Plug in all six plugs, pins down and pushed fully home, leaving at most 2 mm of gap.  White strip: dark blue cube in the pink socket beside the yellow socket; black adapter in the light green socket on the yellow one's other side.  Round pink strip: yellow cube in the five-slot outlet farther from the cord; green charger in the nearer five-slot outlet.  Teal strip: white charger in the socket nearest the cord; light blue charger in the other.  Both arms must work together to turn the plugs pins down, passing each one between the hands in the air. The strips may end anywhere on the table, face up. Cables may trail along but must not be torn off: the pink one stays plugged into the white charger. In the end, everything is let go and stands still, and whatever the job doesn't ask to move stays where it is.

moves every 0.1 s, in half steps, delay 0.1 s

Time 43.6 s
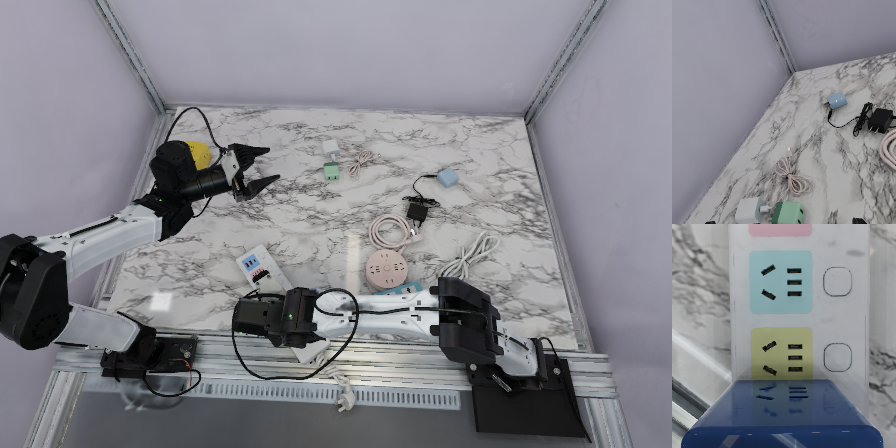C562 R468704302478592533581498559059 L464657371589512543536537415058

R575622471481498455490
R575622471481498455490
R575622471481498455490
R574622473481498455490
R575622471481498455490
R575622471481498455490
R575622471481498455490
R575622471481498455490
R574622473481498455490
R575622471481498455490
R575622471481498455490
R575622471481498455490
R500500500500500500490
hold
R502506499
R505508497
R505508497497500497523
R505508495497500497523
R505508497497500497522
R505508497
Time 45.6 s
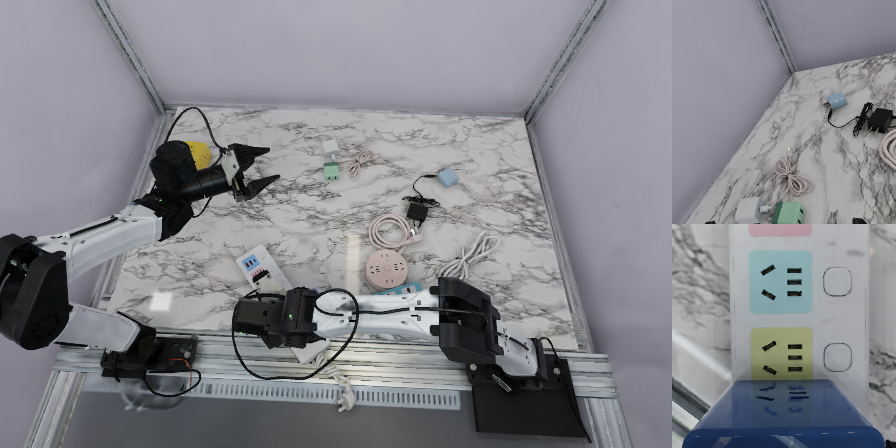C562 R468704302478592533581498559081 L464657371589512543536537415058

R505508497
R503508497
R503506497
R504492493500498500500
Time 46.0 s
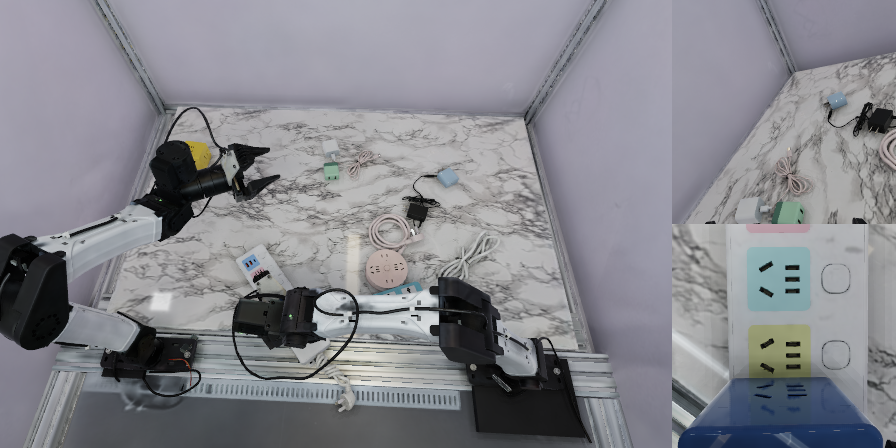C562 R468704302478592533581498559081 L464657371589512543536537415058

R505478489499498504500
R509458482500496506500
R513436475501494511500
R520424481504494514500
